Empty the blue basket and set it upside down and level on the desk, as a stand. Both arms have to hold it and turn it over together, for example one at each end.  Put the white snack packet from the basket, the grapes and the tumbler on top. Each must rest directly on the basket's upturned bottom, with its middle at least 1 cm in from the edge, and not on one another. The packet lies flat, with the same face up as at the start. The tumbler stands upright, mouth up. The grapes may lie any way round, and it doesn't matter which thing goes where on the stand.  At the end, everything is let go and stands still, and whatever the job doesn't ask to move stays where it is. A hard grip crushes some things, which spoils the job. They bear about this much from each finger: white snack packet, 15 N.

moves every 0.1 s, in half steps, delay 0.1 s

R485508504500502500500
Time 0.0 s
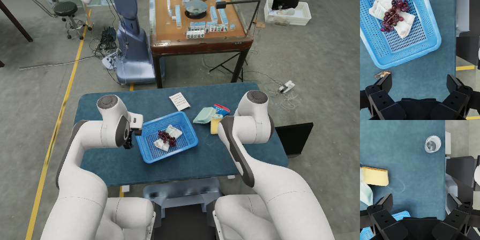C561 R566709339501600500502500400085e566627220 L439710337500600503500503400085e441627217

R468514508500506500500
R431534516500512500500
R408544525500518500500
R389556529500520500500
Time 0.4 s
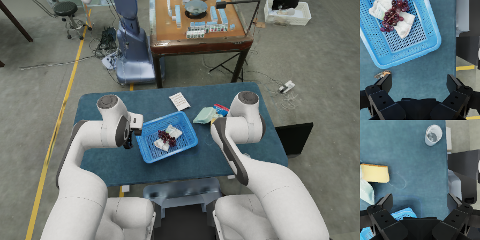C561 R556713341501600500495500400085e565625224 L439710337500600503500503400085e441627217

R385556531500520500500
R381556533500522500500
R381554533499522502500
R381554533499522502500
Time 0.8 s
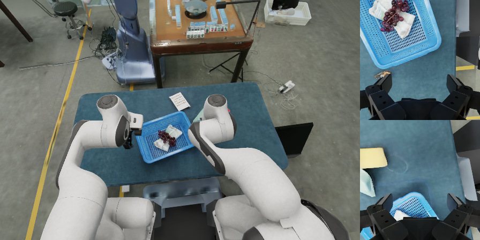C561 R532725347501600500479501402085e562620239 L439710337500600503500503400085e441627217

R382556532500522500500
R382556532500522500500
R384556533500522500500
R386556534500520500500
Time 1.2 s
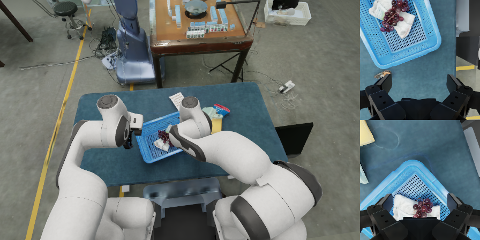C561 R509736352500600500465500406085e557618257 L439710337500600503500503400085e441627217

R383556534498520499500
R393556529498520499500
R409554528501518498500
R446540519501512498500
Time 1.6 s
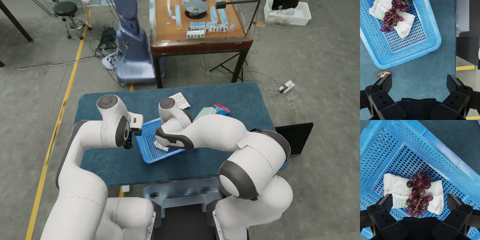C561 R485748358499600499451499413085e551623282 L439710337500600503500503400085e441627217

R467528509501508498500
R491510506
R496504502
hold
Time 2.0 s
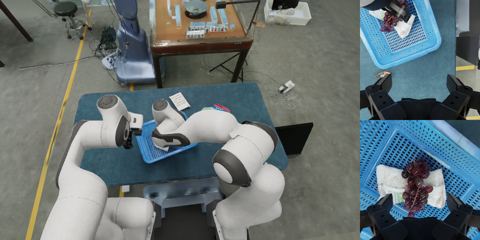C561 R477754361500600500445500417085e548628292 L439710337500600503500503400085e441627217

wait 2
R499512502
R501522503
R499548504
R498564506
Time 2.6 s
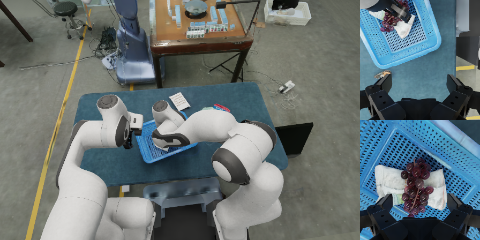C561 R477757361500600500445500417085e547629294 L439710337500600503500503400085e441627217

R498570503
R498564503
R499538504
R498522503
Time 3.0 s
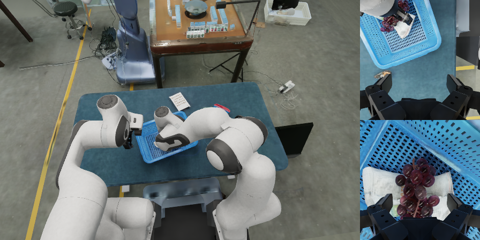C561 R477771362500600500445500417085e545634301 L439710337500600503500503400085e441627217

R499504502500500500460
R500500500500500500460
R500500500500500500460
R500500500500500500460
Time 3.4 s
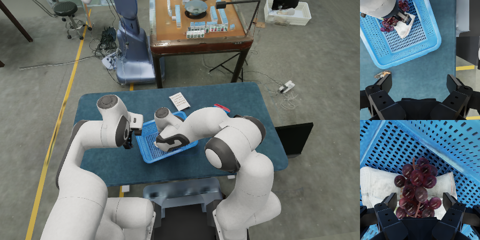C561 R477772362500600500445500417068e544635302 L439710337500600503500503400085e441627217

R500500500500500500460
R500500500500500500460
R500492500500500500460
R500482500500500500460
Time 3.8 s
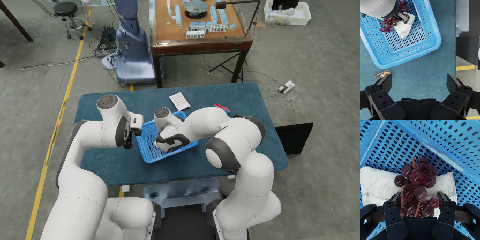C561 R477772362500600500445500417055e545635302 L439710337500600503500503400085e441627217

R499448497
R499418497
R502394497
R502392497
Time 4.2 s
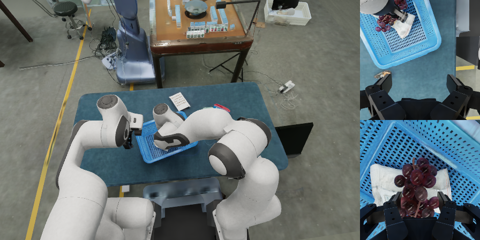C561 R477760362500600501445501417055e546631296 L439710337500600503500503400085e441627217

R502422497
R501450498
R501486498
hold
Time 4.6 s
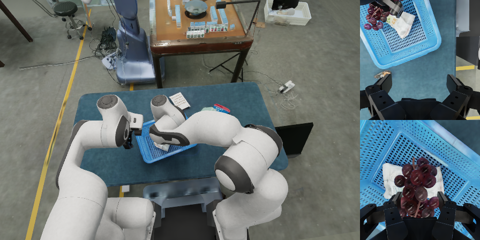C561 R477746362500600500445500417055e549625287 L439710337500600503500503400085e441627217

hold
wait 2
R514498500 L508514506497494501500
R532498500498500503490 L517526514497488501500
R572498498497500505490 L536558532493474503500
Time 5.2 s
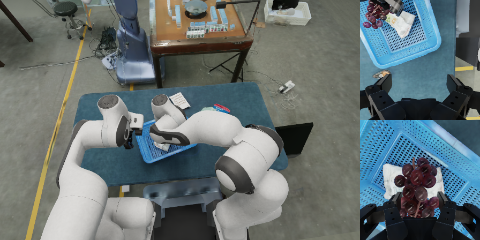C561 R479745362500600499445499417055e550625285 L440711338500600502503502400085e441626220

R596500497497502508490 L550578543491464503500
R618500497499502509490 L561596553489458505500
R622500495499502509490 L564596560489454505500
R624498494497502508490 L563596557488452507500
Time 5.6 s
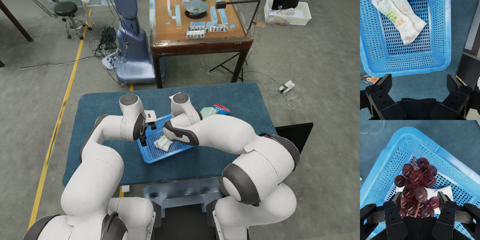C561 R496745362495600497444495417055e554622278 L450726345498600495527496404085e443620236

R623498496496502509490 L565598558489452509500
R620500497496502509490 L563598557491454510500
R623500496496502509490 L563598557489454512500
R622504495497502508490 L554590553491458510500
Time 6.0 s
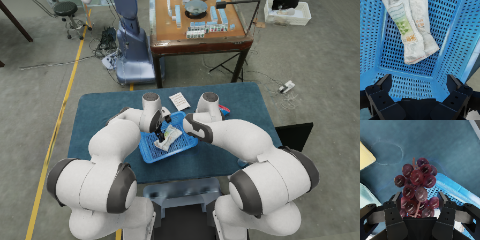C561 R527746361488599495443489419055e559619269 L465750357495599484564491424085e445620271

R620506497494502508490 L547586548492464512500
R614524495494502508490 L529560529496476509500
R609536499496502509490 L518538517498486506500
R607556499497502508490 L502510508501494503500
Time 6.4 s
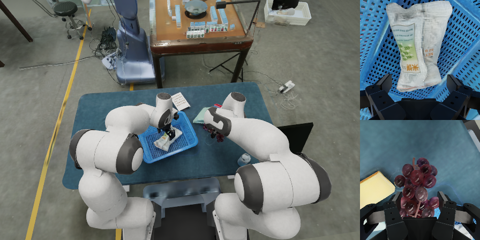C561 R553749360482598491442482421055e563619269 L474766364493597478580492441085e446628293

R604566500497502508490 L498502503
R601570500496502507490
R600568502496502509490
R583568505497502508490
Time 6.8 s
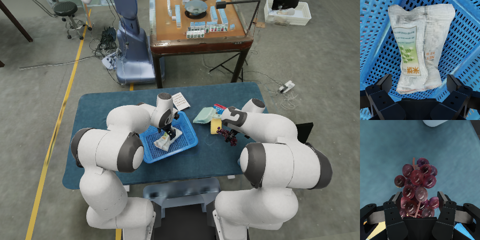C561 R575763359477597489441477422055e570622281 L474767365493597478581493442085e446629294

R566570506
R531560504499500502490
R512546503
R503522502
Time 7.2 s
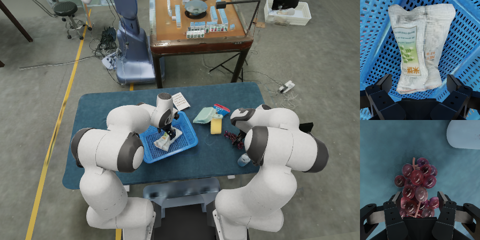C561 R587775360474596487441474423055e576628294 L474767365493597478581493442085e446629294

R503510502
hold
hold
R500500500500500500531
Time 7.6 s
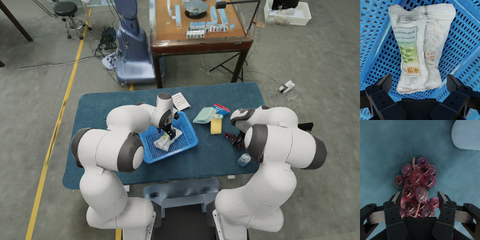C561 R587778360473596487441474423055e577629296 L474767365493597478581493442085e446629294

R500500500500500500531
R500500500500500500531
R500500500500500500523
R503488502500500500514
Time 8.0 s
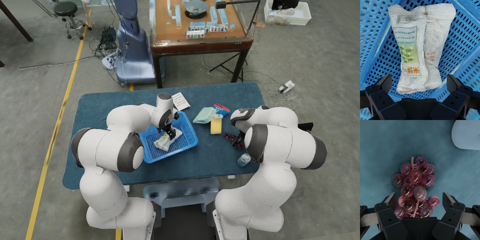C561 R587778360473596487441474423076e577629296 L474767365493597478581493442085e446629294

R507476504500500500505
R517440507
R524414507
R523418506
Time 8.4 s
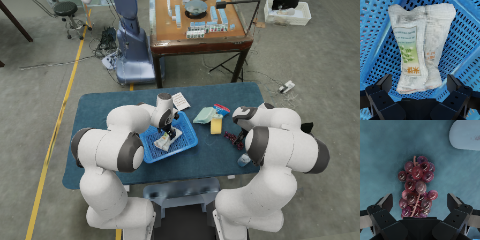C561 R590771362473596488441474423085e576627292 L474767365493597478581493442085e446629294

R515444503
R506484499
hold
hold
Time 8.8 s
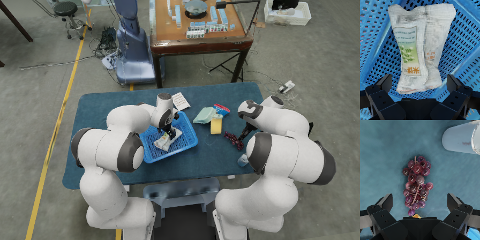C561 R592761363473596488442474423085e575624286 L474767365493597478581493442085e446629295

hold
L501510498
L501522496
L501544488
L498558484
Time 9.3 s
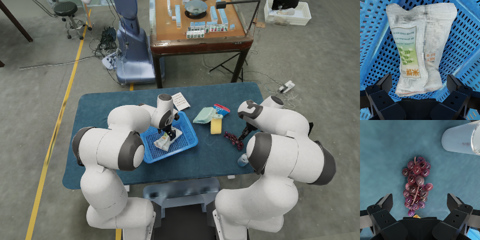C561 R592761362473596488441474423085e575624286 L474770364493597478581493442085e446630296

L497554486
L497542491
L498520496
L499510497
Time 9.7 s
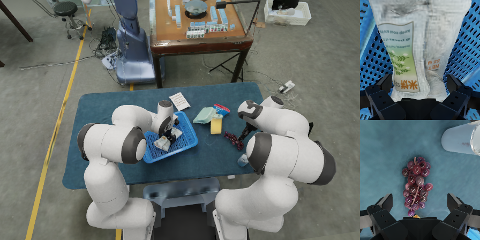C561 R592761362473596487441474423085e575624286 L474780362493597478581493442085e446633302

L499506497
L499504497
hold
hold
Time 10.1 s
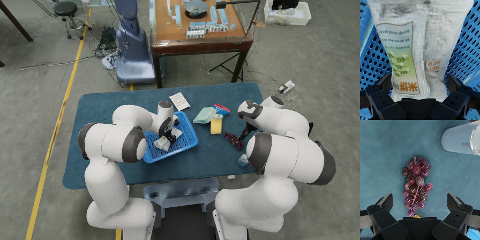C561 R592761362473596487441474423085e575624285 L474781362493597478581493442085e447634302

hold
L499500497500500500495
L500498500500500500495
L500498500
hold
L498490499
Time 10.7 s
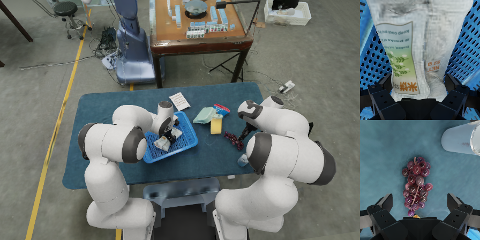C561 R592761362473596487441474423085e575624285 L474781362493597478581493442080e447634302

L498478499
L500438500
L502404501
L503378499
L502376497
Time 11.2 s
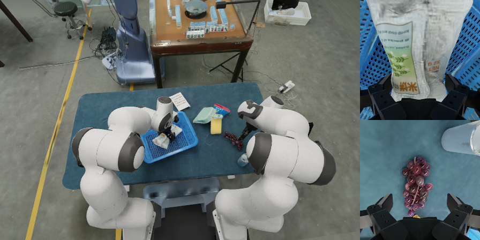C561 R592761362473596487441474423085e575624285 L474767362492597478581494442080e446628293

L501410498
L503440499
L503480499
L502494501
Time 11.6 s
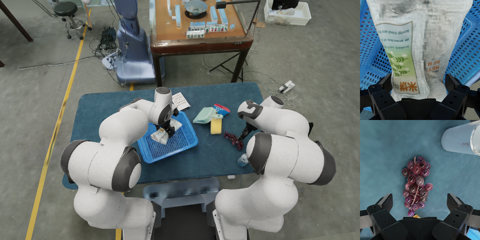C561 R592761362473596487441474423085e575624285 L474751362492597478581494442080e446623281

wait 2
L503496499
L503496499
L502496501
hold
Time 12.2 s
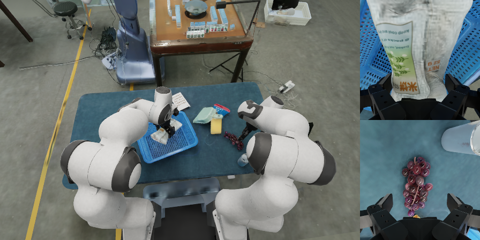C561 R592761362473596487441474423085e575624285 L474750361492597478581493442080e446623281

hold
hold
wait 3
L488498499500504500500
L475494498500508500500
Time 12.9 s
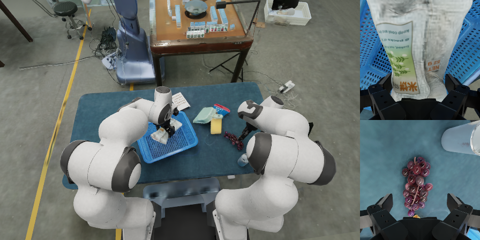C561 R592761362473596487441474423085e575624285 L474750362493597478581493441080e446623281

L440494496500516500500
L414494495500526500500
L389498493500532500500
L381500494503534499500
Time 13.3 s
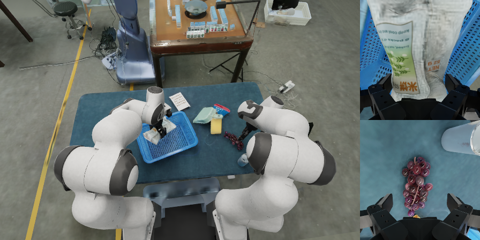C561 R592761362473596487441474423085e575624285 L460748361490597478571492430080e444621277

L377504492502534501500
L377504492502536501500
L381502494502536501500
L381500494503536499500
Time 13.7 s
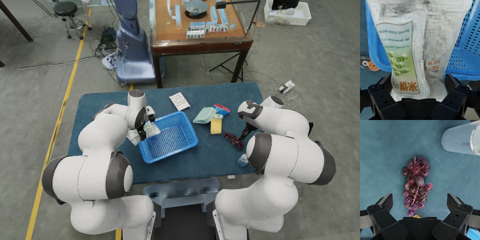C561 R592761362473596487441474423085e575624285 L434749359484597482550492414080e441620272

L379500493500536500500
L381502494500536500500
L385516495502534501500
L390528496502534501500
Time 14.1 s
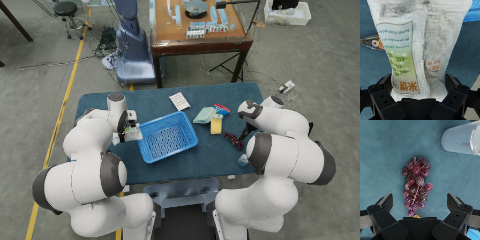C561 R592761362473596487441474423085e575624285 L408748357480597487525492403080e437620271

L401554496500536500500
L409568499500536500500
L423588499502532501500
L432594500502528501500
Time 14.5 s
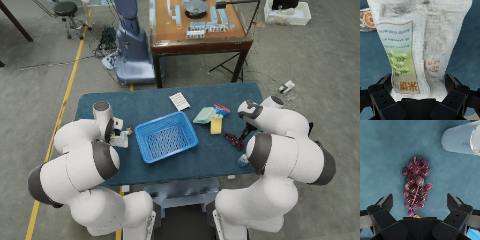C561 R592761362473596487441474423085e575624285 L387760356478597492499492400080e430622278

L457588503502518501500
L474578507502510501500
L491554506
L498538503
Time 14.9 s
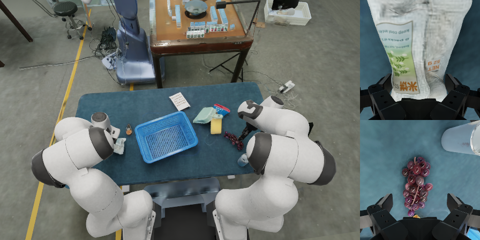C561 R592761362473596487441474423085e575624285 L379778356477597495487492401080e422629291

L498516503
L498508503
L499504502
hold
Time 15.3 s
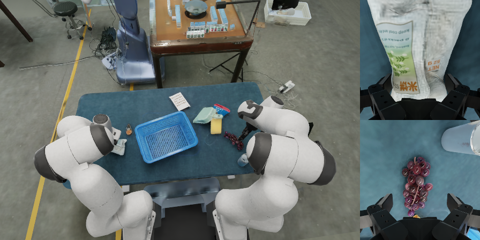C561 R592761362473596487441474423085e575624285 L379781356477597496486492401080e421631295

L501502503500500500505
L499502502500500500505
L502490501
L506480502
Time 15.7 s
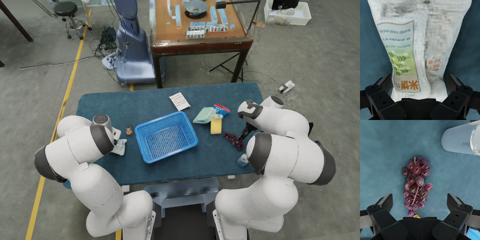C561 R592761362473596487441474423085e575624285 L379781356477597496486492401085e421631294

L513448502
L522426500
L520430499
L514450497
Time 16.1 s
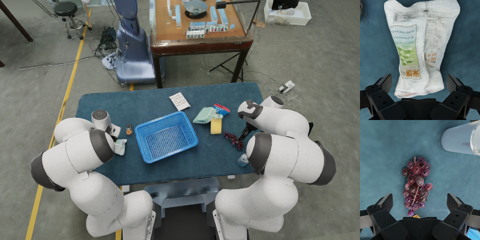C561 R592761362473596487441474423085e575624285 L381770357477597496486493401085e425627287

L508484498
L504498498
L502502497
hold
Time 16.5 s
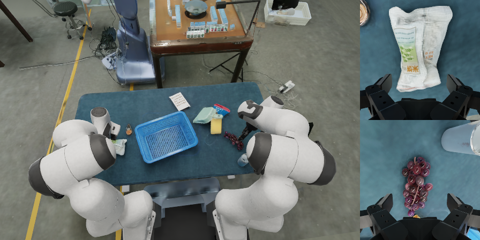C561 R592761362473596487441474423085e575624285 L382765357477597496486492401085e427624283

hold
hold
R485500504502492504460 L508498498502496494460
R470498509506486509460 L518494495503492488460
R436492517515474517460 L538486490506486473460
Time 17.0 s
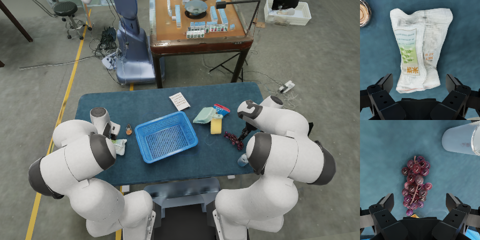C561 R592761362473595487444474422082e575624285 L383766357478598496488493401082e427624283

R415488522520462523460 L553482485508478462460
R391486526525454527460 L568476481508474452460
R384486528529450529460 L573474481507470450460
R383486530535452531460 L579472483505470446460
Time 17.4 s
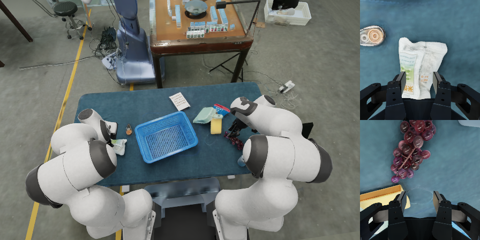C561 R571758367460591492477481405039e572623285 L395762353508600500507500400038e429622276

R385484531535452531466 L574474483501470445467
R385486531539454528476 L573474481496470445476
R382488532540454527485 L571472485496472445486
R394490528539462524495 L563474485495478451500
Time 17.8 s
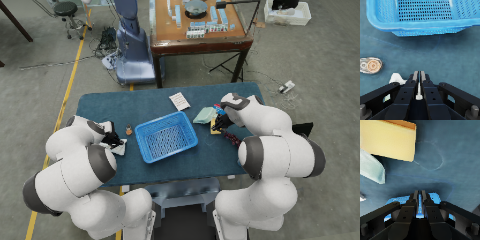C561 R546754373443582497516507402004e569624287 L412756349547588506529491405003e430621273

R407490527536468522500 L555478486493480457500
R437492522526478515500 L537486491494486469500
R460496516516486508500 L524492497496492481500
R486500510509494504499 L510496499498498492499
